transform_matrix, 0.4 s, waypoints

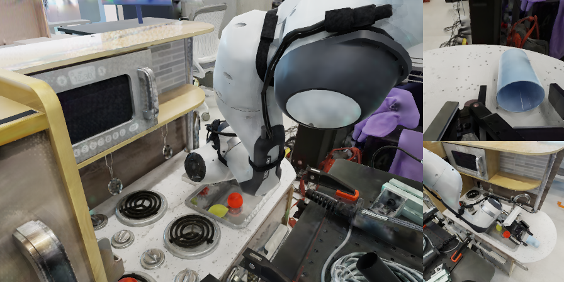R 589 -322 19, 0 -92 -39, -100 0 0, 72. Camera 223 405 524, 53 -70 -48, -80 -61 0
matrix: -0.001 -1.000 -0.001 0.589 -0.392 0.001 -0.920 -0.322 0.920 -0.001 -0.392 0.019; gripper: 0.072

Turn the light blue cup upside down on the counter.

matrix: 0.002 -1.000 -0.002 0.588 -0.544 0.001 -0.839 -0.326 0.839 0.003 -0.544 0.036
